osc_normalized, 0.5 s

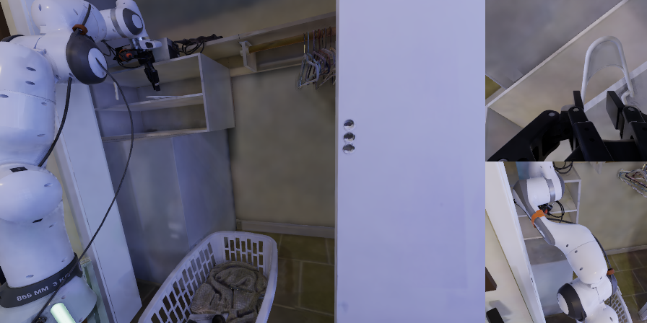R 506 418 1051, 28 26 -92, 11 95 30, 30. Camera 81 -621 849, 67 71 -21, 71 -70 -10

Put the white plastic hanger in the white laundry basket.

[0.001, -0.001, -0.003, 0.002, -0.004, -0.003, 0.32]
